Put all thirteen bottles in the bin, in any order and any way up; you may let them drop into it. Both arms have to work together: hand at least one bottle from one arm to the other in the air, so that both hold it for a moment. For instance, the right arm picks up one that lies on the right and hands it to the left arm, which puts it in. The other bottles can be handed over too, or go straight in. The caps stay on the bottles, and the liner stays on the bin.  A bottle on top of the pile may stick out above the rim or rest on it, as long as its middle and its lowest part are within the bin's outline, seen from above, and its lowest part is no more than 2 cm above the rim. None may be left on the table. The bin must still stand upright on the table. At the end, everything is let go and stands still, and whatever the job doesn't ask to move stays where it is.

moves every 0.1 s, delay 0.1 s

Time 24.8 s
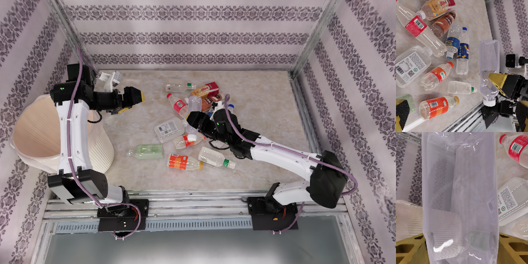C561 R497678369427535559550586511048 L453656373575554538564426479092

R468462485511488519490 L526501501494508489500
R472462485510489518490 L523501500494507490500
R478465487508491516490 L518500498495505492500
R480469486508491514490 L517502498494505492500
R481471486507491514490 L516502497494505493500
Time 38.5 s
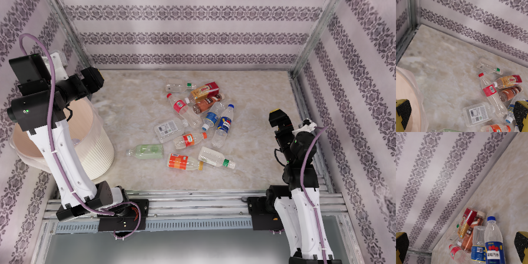C561 R579670367491518598551586489092 L418626369505556583591463519089

L541505496490500482500
L541506496488500483500
L539512496485499483500
L538516495483498484500
L530526492481495485500
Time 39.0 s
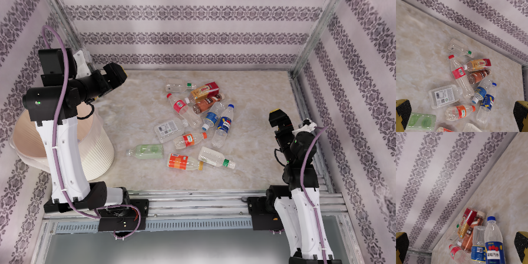C561 R579670367491518598551586489092 L438628371525561576583446516089

L523534491481491487500
L510543489480486488500
L503546487480483489500
L497539488484481490500
L497534490486480491500
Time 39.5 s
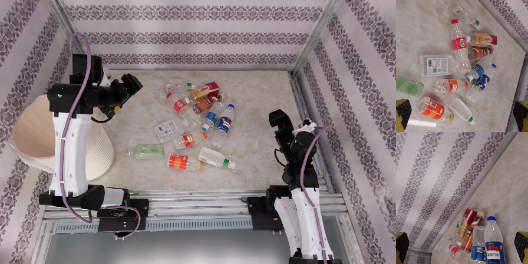C561 R579670367491518598551586489092 L447646368530575559571441539089

L497533492486480493500
L497535493485479494500
L496537492483478495500
L495539491483478496500
L495538490483478497500
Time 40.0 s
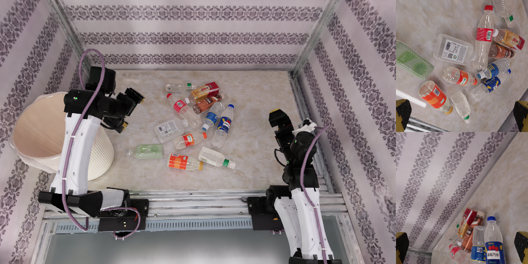C561 R579670367491518598551586489092 L447663364525586545554449567089

L495540490482478499500
L495540490482477500500
L495542491481477501500
L494545491480477503500
L495546491480477504500
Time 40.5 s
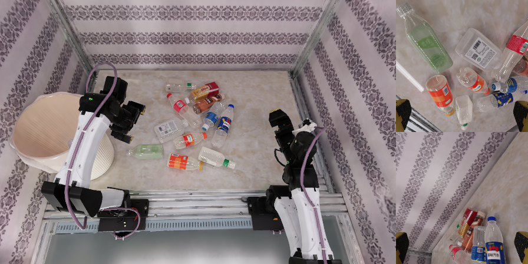C561 R579670367491517598551586490092 L447679360518594529534466588089

L495546490481477506500
L494545489482477507500
L493542490484478507500
L493537490487480507500
L494528492490484507500
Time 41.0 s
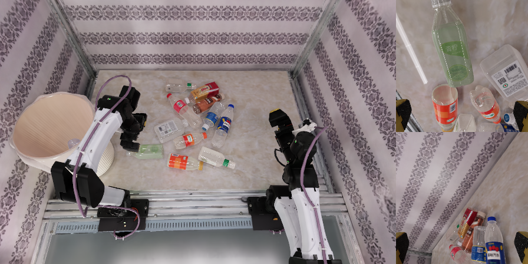C561 R579670367491517598551586490092 L447697357510599511512488599089

L494522492492487506500
L494519492493488506500
L493519491493490506500
L494518491492491506500
L494515491493492506500
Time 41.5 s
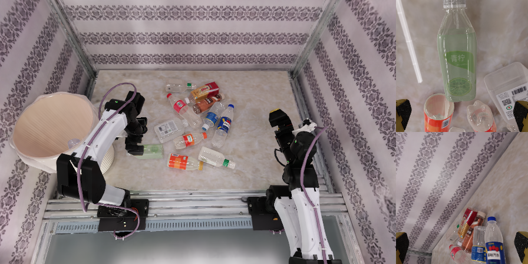C561 R579670367491517598551586490092 L447704357507599507499493600089

L494511491494494506500
L494510490494496506500
L494511489494496505500
L494513489493496505500
L494513488493496506500
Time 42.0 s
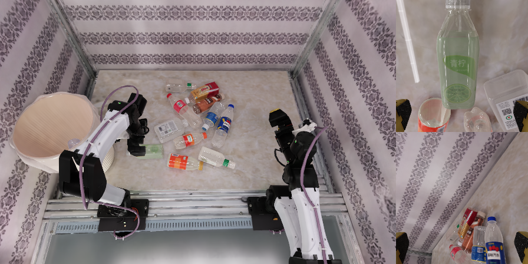C561 R579670367491517598551586490092 L447708357505600506493495600089

L494509489494497505500
L494506489494498505500
L493504489494498505500
L493504489494499505500
L493504489494499505500
L493504489494499505500
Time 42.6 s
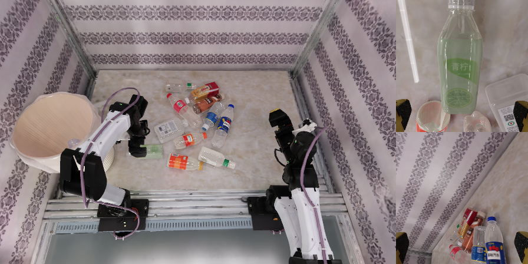C561 R579670367491517598551586490092 L447710357505600505491496600089

L494503489495499504500
L495502489495499503500
L496501489495499503500
L497501491496500502500
L498500494497500501500
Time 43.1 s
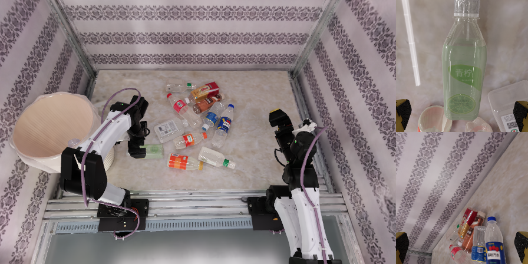C561 R579670367491517598551586490092 L446710356501600503490498600089

L499500497
hold
hold
hold
hold
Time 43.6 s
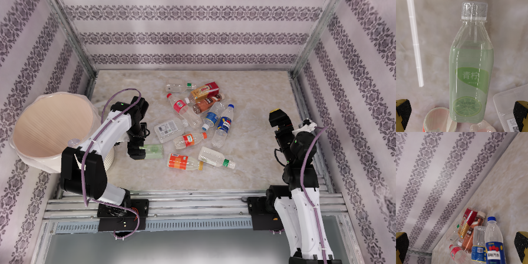C561 R579670367491517598551586490092 L445711354500600500490500600089

L500505503
L499510505
L498520508501502499500
L498527514502503499500
L499532518504504498500
L501532520506503498500
L502528519508503497500
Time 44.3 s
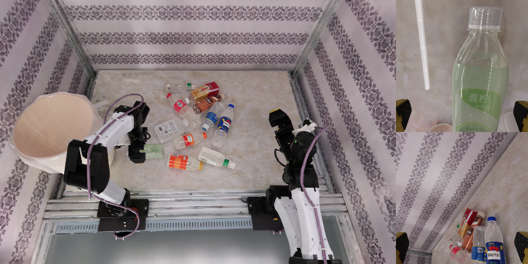C561 R579670367491517598551586490092 L444720353499600493492507599089

L503517519509503497500
L503514519509502497500
L503513518508502498500
L503515515506501498500
L502513514506501498500
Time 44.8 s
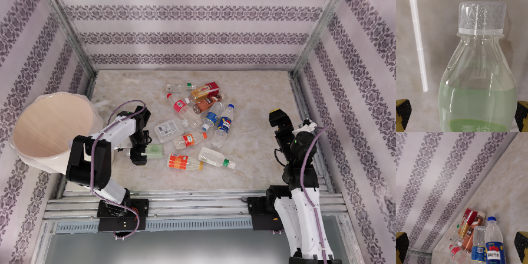C561 R579670367491517598551586490092 L444727354499600495493505600089

L502511514506501498500
L502507514506501498500
L502507513506501498500
L502508512506501498500
L502510511505501498500
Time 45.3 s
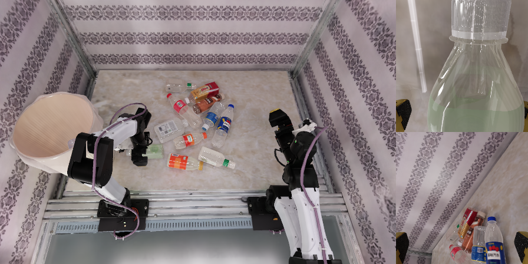C561 R579670367491517598551586490092 L444731354499600496493504600089

L502507512505501498460
L502504513505501498460
L502502512505501498461
L502502512505501498475
L502502512505501498476
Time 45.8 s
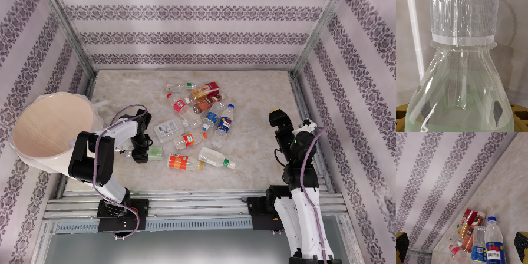C561 R579670367491517598551586490092 L444733354499600495493505600055

L502502512505501498476
L502501511505501498490
L502501509504501498490
L502501507503500499490
L502501506503500499490
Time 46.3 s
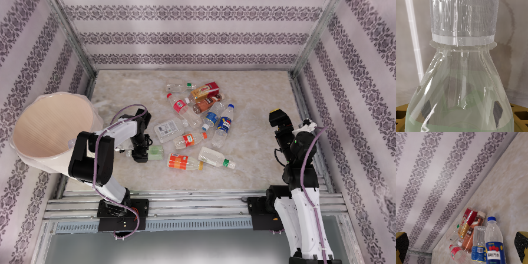C561 R579670367491517598551586490092 L444733355500600497494503600054

L502501506503500499490
L502501506503500499490
L502501505
L502501505
L502501505
L502501505
L502501505
L502501505
L502501505
L502501504
L501501504
L501501504
L505485505502502499490
L509470505502503499490
L515447505503505499490
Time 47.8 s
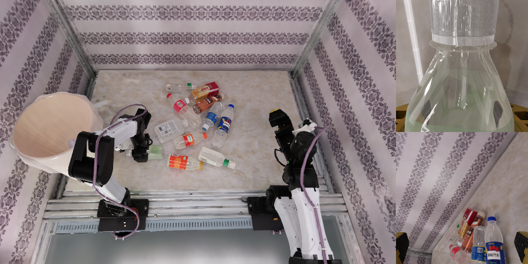C561 R579670367491517598551586490092 L444732356500600498494502600054

L518427502502507499490
L519415491501508499490
L516413482500508500490
L512421474501512500490
L510428472503517500490
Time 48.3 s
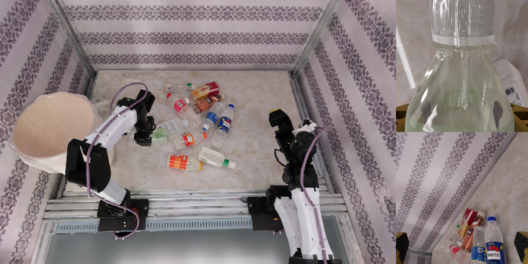C561 R579670367491517598551586490092 L451710366504599511501488599054

L506438472505520501490
L505445475507523501490
L503449477509524502490
L503448480511525503490
L496444481513524503490
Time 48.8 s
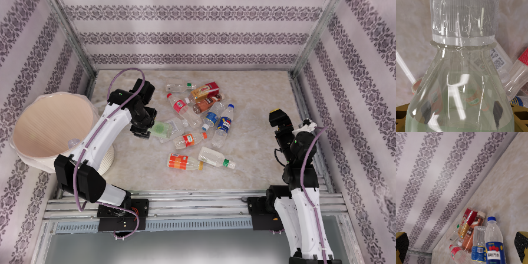C561 R579670367491517598551586490092 L457687365510597524526474593054

L488440482516523504490
L468439480518519507490
L452439478520516510490
L440441477520512514490
L438444475519510518490
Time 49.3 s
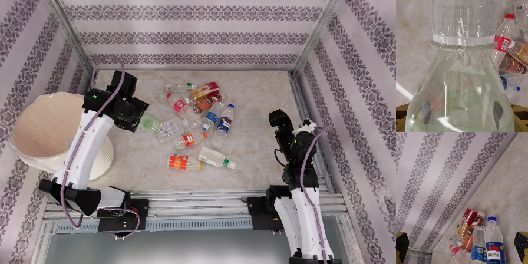C561 R579670367491517598551586490092 L451669364513590542545457578054

L439447476516508522490
L439449476514507524490
L440449477512505527490
L443450476510504528490
L446451476507503529490
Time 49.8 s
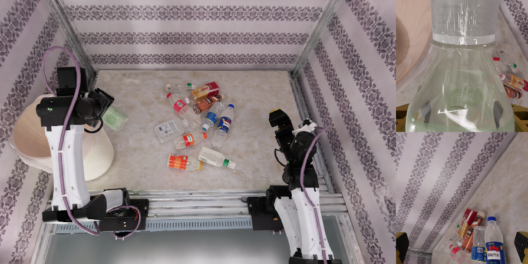C561 R579670367491517598551586490092 L421648361491578561559454567054

L448454477505501530490
L453466481501500527490
L459475483498500525490
L461483485497499523490
L461486487498498523490
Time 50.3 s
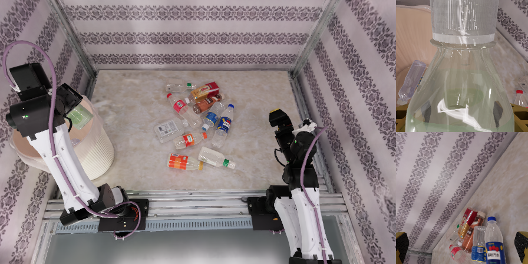C561 R579670367491517598551586490092 L399635355466570563567472569054

L459489489496498521490
L458492491492498519490
L460491492491499517490
L465492495491500514490
L474488496494501513490
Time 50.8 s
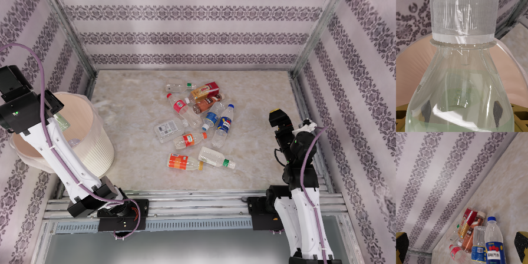C561 R579670367491517598551586490092 L382639350452572550567494574054

L481483496497502512490
L485481495498502511490
L485481495499501510490
L487483496499501509490
L490485496499501508490
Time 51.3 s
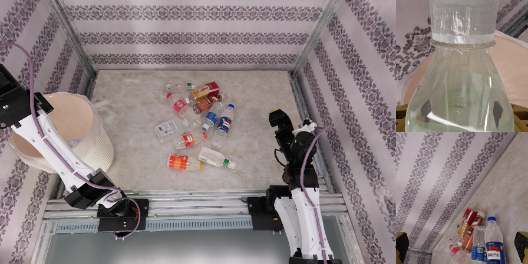C561 R579670367491517598551586490092 L373640349448574542568506573054

L494483497501500507490
L495483497502500507540
L494483496502500507540
L493484496501500507529
L492484497500500507500
